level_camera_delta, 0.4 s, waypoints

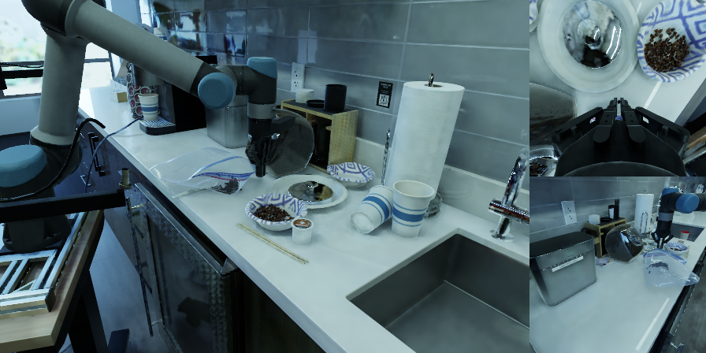R -8 382 918, -1 100 0, -51 -1 -86, 7. Camera 460, 0 40 92, 100 -1 0

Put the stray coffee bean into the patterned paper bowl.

R521499433488524487493
